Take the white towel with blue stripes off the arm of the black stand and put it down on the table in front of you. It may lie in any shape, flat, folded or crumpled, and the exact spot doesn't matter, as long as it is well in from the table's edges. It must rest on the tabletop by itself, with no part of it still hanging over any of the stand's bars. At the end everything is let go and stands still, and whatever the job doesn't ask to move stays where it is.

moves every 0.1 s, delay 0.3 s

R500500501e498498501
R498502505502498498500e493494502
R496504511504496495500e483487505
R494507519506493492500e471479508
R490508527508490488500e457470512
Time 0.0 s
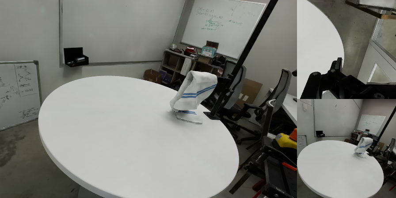C525 R556480298468593482463470412088e690411272

R485510536510487485500e443464517
R482513546510485481500e429460522
R480517555510483478500e417460527
R478522563510481476500e407463532
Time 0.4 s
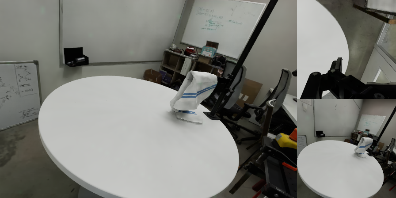C525 R555483303476596488467480408088e683406275

R477528570510480474500e399469537
R477534575509479472500e394478541
R479539579508479470500e391488545
R481544583507479469500e390499548
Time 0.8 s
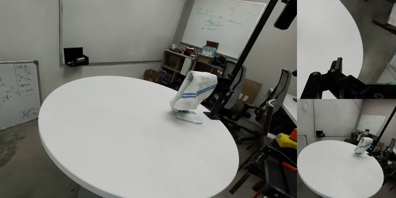C525 R552490319498600498482498402088e663398282

R483547586507479469500e393511550
R485550587506479469500e397521550
R489552585505479470500e404531549
R492552582504480470500e412539547
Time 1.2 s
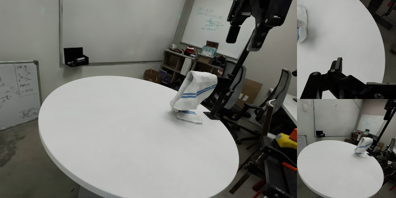C525 R548503341526596511504510401088e635395294

R495551577503482472500e421544544
R497548570502484473500e430547540
R499544563501485476500e441548535
R500538556501487478500e451545530
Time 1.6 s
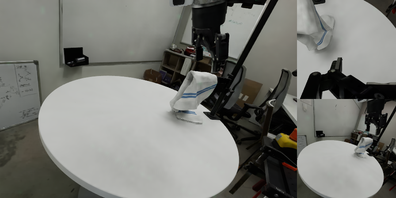C525 R548523368552582525530510405088e608404308

R501531548501489482500e462540525
R500521538501492485500e472533519
R499511527500494490500e482523513
R497501517500496494500e490513507
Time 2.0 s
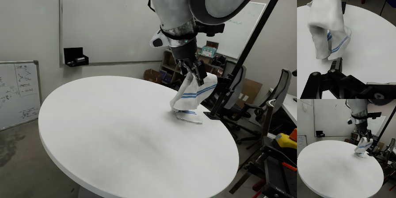C525 R550535381563570533542504410088e595415316

R497495511500498497500
R498491508
R498491507
R499492506
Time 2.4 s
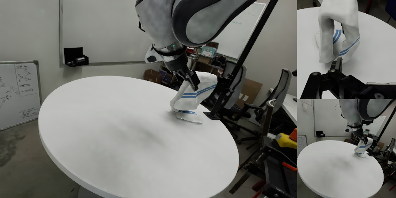C525 R550540386567565535546500411088e589421320

R500493505
R500494505
R500496503
R500498502
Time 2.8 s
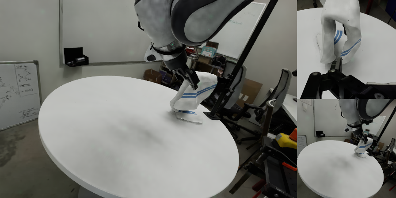C525 R550539387567565535547500411088e589421320

hold
hold
hold
hold
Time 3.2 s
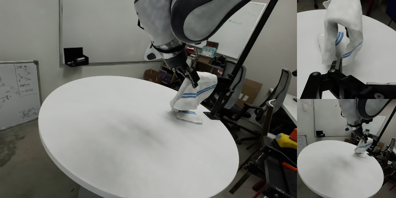C525 R550538388568564536547500412088e589421320

R507508503
R513515508
R522526513
R529535516
R530537515
R529535513
R525529509
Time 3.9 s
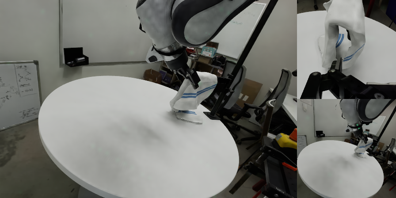C525 R554542392568564536547499412088e589423322

R520524506
R516519503
R514516502502500502500
R512514501502500503500
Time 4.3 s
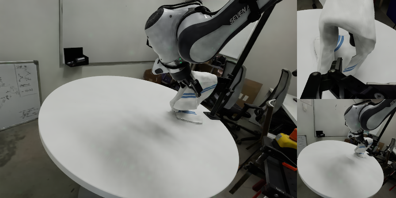C525 R562550396569564535547497412088e589425326

R511513500502501503500
R510512500502501503500
R510511500502501503500
R510512500502501503500
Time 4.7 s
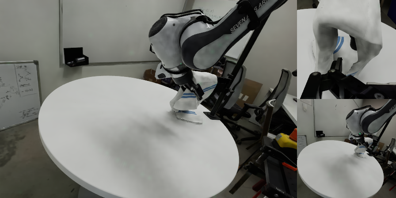C525 R565553398569563536548497412088e589426327

R510512500502501502500
R508510499502501502460
R506508498502501503460
R504507497502501503460
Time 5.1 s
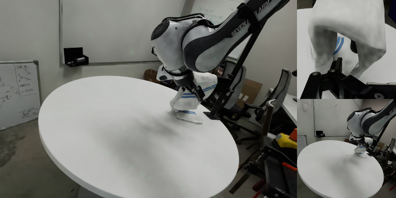C525 R567555399569564536548497412088e590426328

R503506496502501503460
R503505496502501503460
R503505496502501503460
R504504496502501502467
